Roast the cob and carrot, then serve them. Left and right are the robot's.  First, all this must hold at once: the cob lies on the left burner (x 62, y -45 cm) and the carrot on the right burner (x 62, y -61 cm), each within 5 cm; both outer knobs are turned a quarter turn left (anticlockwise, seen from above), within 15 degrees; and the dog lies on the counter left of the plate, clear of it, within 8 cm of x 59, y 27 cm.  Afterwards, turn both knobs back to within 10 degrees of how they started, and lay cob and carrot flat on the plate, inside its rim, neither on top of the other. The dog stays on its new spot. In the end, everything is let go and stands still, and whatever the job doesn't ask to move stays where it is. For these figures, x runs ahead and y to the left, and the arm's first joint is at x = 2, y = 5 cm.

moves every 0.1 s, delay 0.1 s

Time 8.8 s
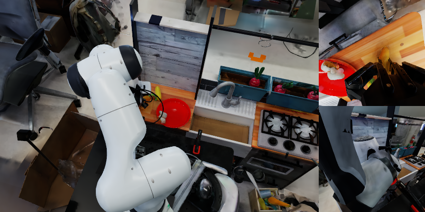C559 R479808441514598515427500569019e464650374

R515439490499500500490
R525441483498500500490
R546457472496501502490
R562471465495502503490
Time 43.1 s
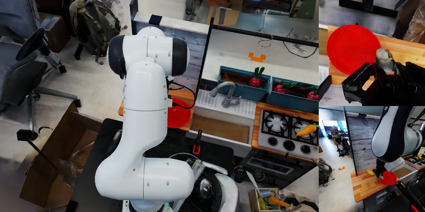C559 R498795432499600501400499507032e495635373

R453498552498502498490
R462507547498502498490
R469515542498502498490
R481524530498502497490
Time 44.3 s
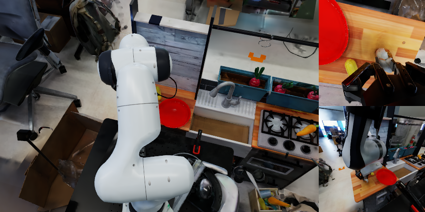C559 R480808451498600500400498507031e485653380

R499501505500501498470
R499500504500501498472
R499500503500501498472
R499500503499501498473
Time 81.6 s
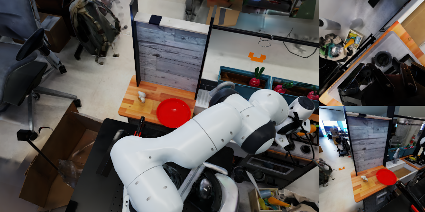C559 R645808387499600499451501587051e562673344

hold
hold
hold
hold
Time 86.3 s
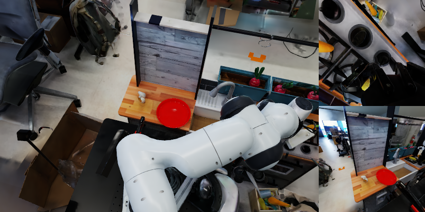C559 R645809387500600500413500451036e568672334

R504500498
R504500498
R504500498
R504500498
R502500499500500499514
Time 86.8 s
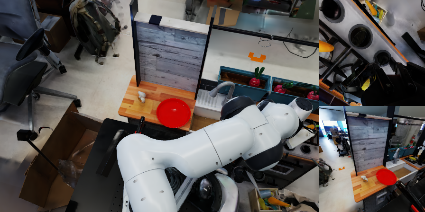C559 R645809387500600500413500451036e568672334

R500501500500500500514
R500501500500500500514
R499501500500500500508
R498501500
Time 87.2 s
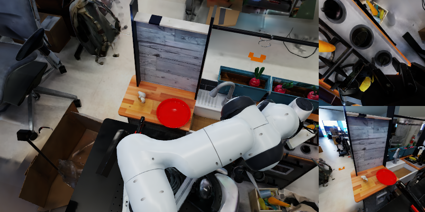C559 R645809387501600501413501451050e568672334

R497501500
R496502500
R496502499
R496502499
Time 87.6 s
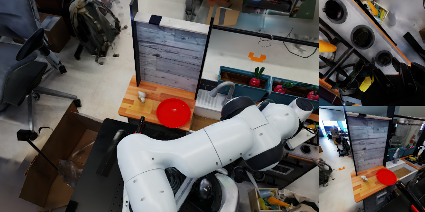C559 R646809388501600501413501451050e568672334

R497501500
R497500500
R498499500
R498499500
R499499500
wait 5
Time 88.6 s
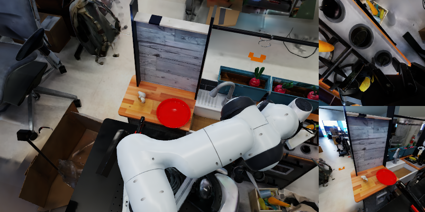C559 R645809387500600501413501451050e568673334

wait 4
R501497498
R502496497
R502497497
R501497497
R501498497
R501498497
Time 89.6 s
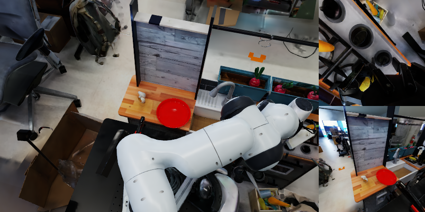C559 R645809387500600501413500451050e568672334

R501499497
R500499497
R500499498
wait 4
R499500500500500501460
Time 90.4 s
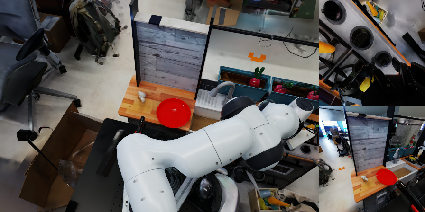C559 R645809387500600500413500451050e568672334

R499500500500500501460
R499500500500500500460
R500500501501500500463
R500500501501500500465
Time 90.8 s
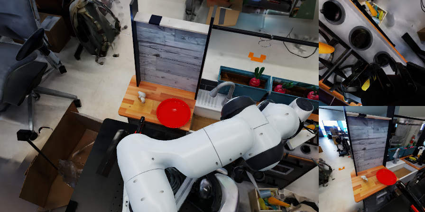C559 R645809386500600500413500451036e568672334

R500500501501500500465
R500500501501500500465
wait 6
R500500501500505500490
R500501501500510500490
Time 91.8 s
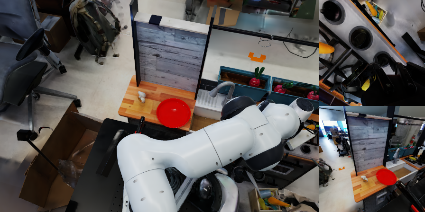C559 R645809386500600500413500451036e568672333

R500501501500522499490
R500502501499533499490
R500502501499545499490
R500502501498553499490
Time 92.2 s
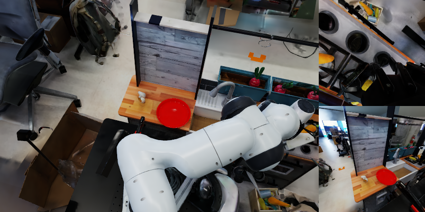C559 R645809387499600503404500472036e568672334

R500502501497558499490
R500502501496560499490
R500502501496561500490
R500502500496561500490
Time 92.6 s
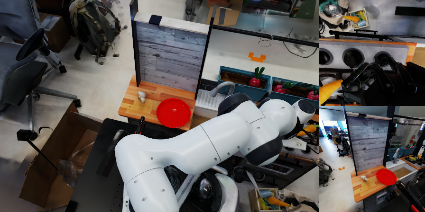C559 R645809387499600503407498537035e566671337

R500502500496556500490
R500502500496551500490
R499502500496539500490
R499502500496529500490
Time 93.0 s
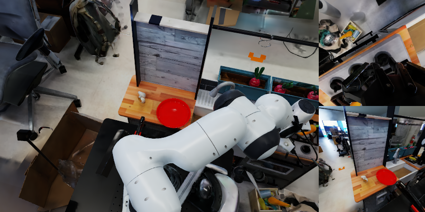C559 R645808387500600503435497576035e564671340

R499502500496517500490
R499502500496509500490
R499503500496505500490
R499503500496503500490
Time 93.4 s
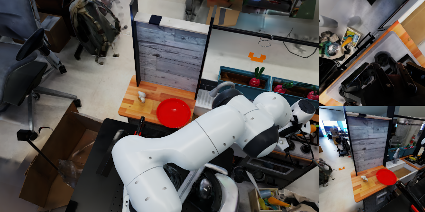C559 R645808387500600503450497586035e564671342

R499503500496502500490
R499503500496500500490
R499503500
R499503500
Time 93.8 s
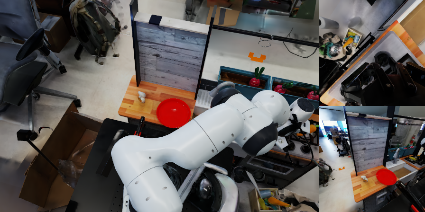C559 R645808387501600501452499587035e563671343

R499503500
R499503500
R499503500
R499503500
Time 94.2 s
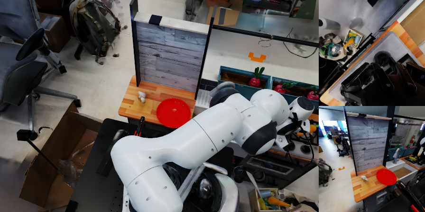C559 R645808387500600500451500587034e563672343

R499503500
R499503500
R500502500500500500517
R500500500500500500517
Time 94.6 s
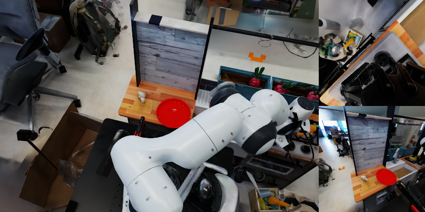C559 R645808387500600499451500587034e563672343

R500500500500500500517
R503498502501500499509
R506492504
R507487504
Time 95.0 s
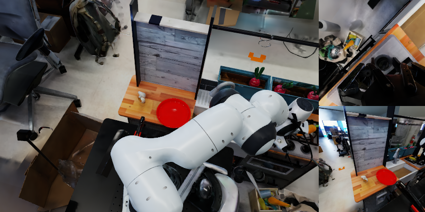C559 R644810386498600499451500587051e563672343

R506480504
R506472504
R506464504
R504458503
R501459500
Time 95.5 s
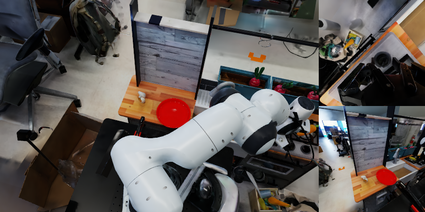C559 R645806387499600499451500587051e563670343

R498461499
R497466498
R496470498
R501473497501497497500
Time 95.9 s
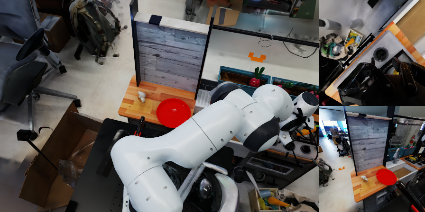C559 R646800387499600499452500587051e562665343

R506475496502495496500
R520479493504488491500
R533482490507482486500
R548487486511475481500
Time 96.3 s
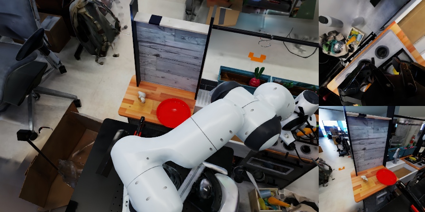C559 R650797386505600500445502583051e563663341

R557490485515471478500
R563493485518468477500
R567495486520467477500
R565496488521469479500
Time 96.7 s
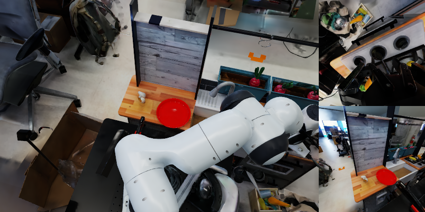C559 R663797381519597515425504566051e568666332

R566494492521473480500
R558492496518480483500
R550491499515486485500
R536491504510492489500
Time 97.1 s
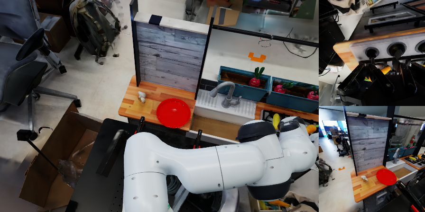C559 R677799375524589539410505544051e573678314

R525490508506496492500
R519488509503498494500
R516486508502499495500
R515485505502499495500
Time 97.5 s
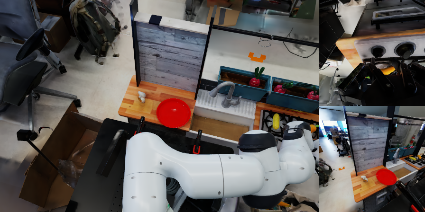C559 R680800376526586543409506542051e573684311

R514485504502499495500
R511488502501499496500
R507493500
R503497499
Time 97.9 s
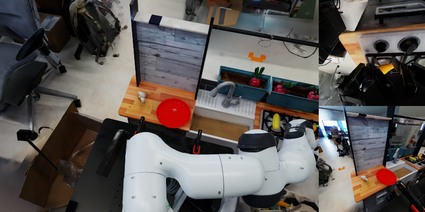C559 R684797377528585545409509541051e573685312

hold
hold
hold
R500503499
R500506499
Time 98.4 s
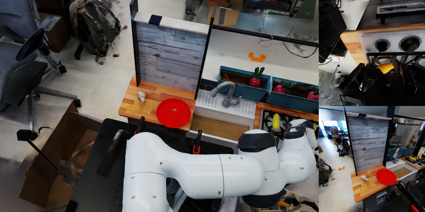C559 R684797377528585545409509540051e573685312

R500512499
R501517499
R502515500
R502515501
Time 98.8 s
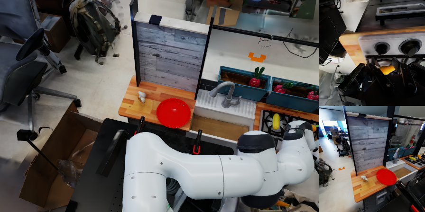C559 R683800376528585545409509540051e572688312

R502513502
R503512503
R503511504
R502510504
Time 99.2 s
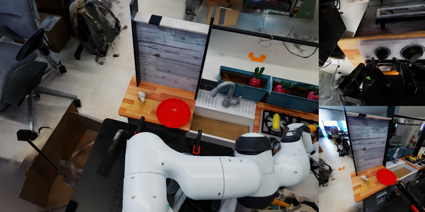C559 R683804376529584545409510541051e571692313

R501510504e493514514
R501509504e494512514
R501506504
R501504504
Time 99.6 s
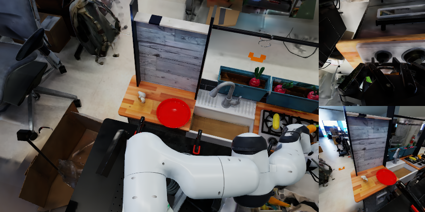C559 R684807376530584545409510541051e570696314

R501502503
R500501502
hold
hold
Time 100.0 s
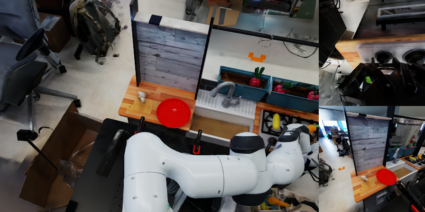C559 R684808376530584545409510541051e569697316

R499500502
hold
hold
hold
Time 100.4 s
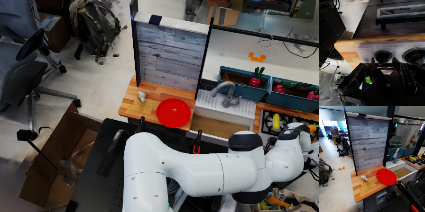C559 R684807377529585545409510541051e569698317

hold
hold
hold
hold
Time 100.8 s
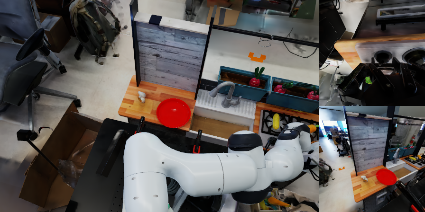C559 R684808377529585544409510540051e569698317

hold
R500500500500501500460
R500500500500501500460
R500500500500501500460
R500500500500501500462
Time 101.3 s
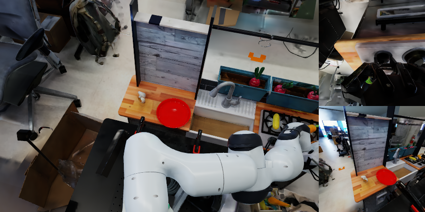C559 R684808377529585544409510541036e569698317

R499500500500500500464
R499500500500500500464
R499500500500500500464
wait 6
R499500500500502501490
R499500500500504501490
R499500500500508502490
R499500499500513502490
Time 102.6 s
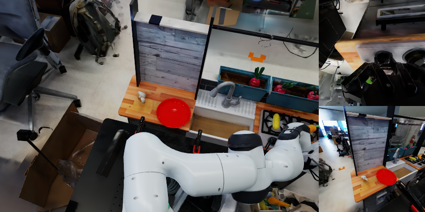C559 R684808377529585544410509542036e569697318

R499500499500517502490
R499500499500520502490
R499500499500522502490
R499499499500523502490
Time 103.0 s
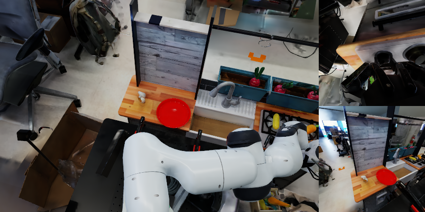C559 R684808377533586539418506556036e569696320

R499499499500524502490
R499499499501524502490
R499499499501524502490
R499499499502524502490
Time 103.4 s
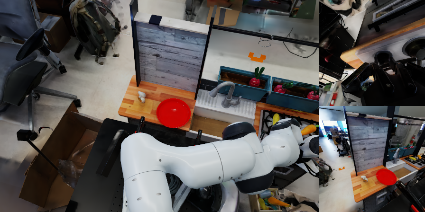C559 R685808377539587531432504573036e568694325

R499499499502524501490
R499499499502523501490
R499499499503523501490
R499499499503523501490
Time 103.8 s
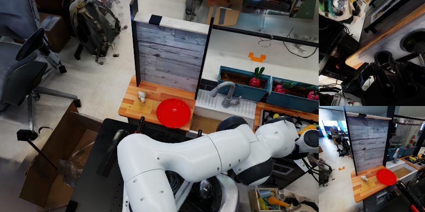C559 R685808376542588524447503585036e567693330

R498500499504524500490
R498500499503524500490
R498500499503523499490
R498500499503523499490
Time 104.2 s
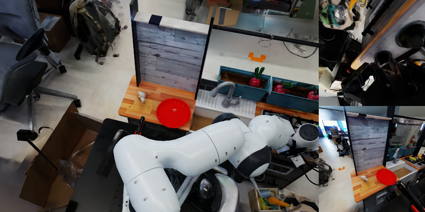C559 R685808376545588516467500594036e564693335

R498500499504523499490
R498500500504523499490
R498500500504523499490
R498500500504523500490
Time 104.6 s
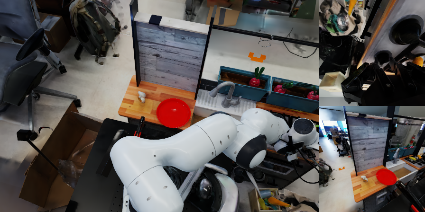C559 R685807376549587508488497599036e561695340

R498501500503523500490
R498501500503522500490
R498501500503522499490
R498501500503522499490
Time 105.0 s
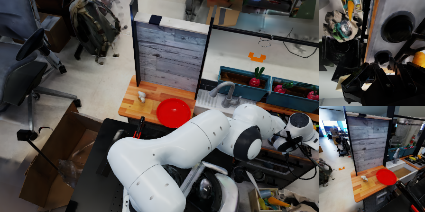C559 R685807375551586499510495599036e558697343

R498501500503521498490
R498501501503519498490
R498501501502515499490
R498501501502512499490e502502496
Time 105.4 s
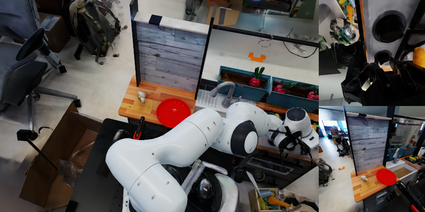C559 R685807375552585491529492595036e556699345

R499502501501508500490e503500496
R499502501501505500490
R499502501501502501490
R499502501
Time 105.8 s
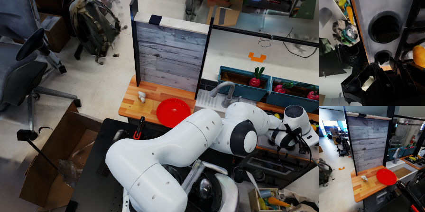C559 R685807375552584487536492593036e556700345

R499502501
R499502501
R499502501
R499502501
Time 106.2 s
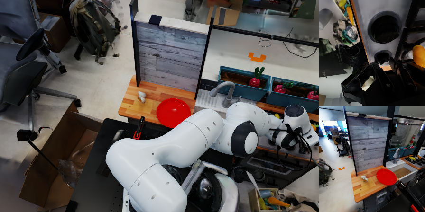C559 R685807375552585487537492593036e557700344

R499502501
R499502501
R499502501
R499502501
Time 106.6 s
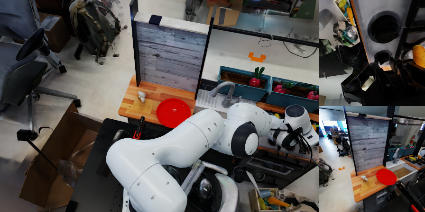C559 R685807375551585487537492593036e557700344

R499501501
R499501501501500500514
R500500500500500500510
R500500500500500500510
hold
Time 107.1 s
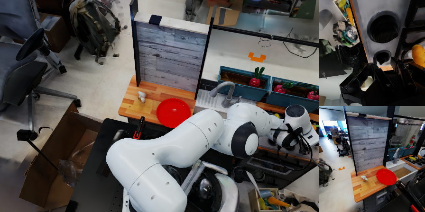C559 R685807376552585488537491592046e557700344

R498499498
R497497498
R497489498
R496482498
